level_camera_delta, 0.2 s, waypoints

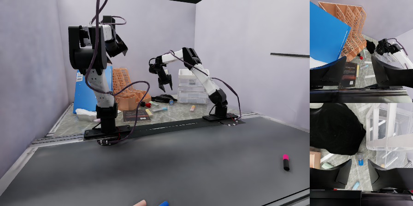R 105 191 1219, 40 74 55, 92 -33 -22, 57. L -221 -39 937, -14 29 95, 81 -52 28, 87. Camera 307, 0 24 97, 100 0 0

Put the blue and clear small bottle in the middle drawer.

R493509476485490502499 L500500500500500500500
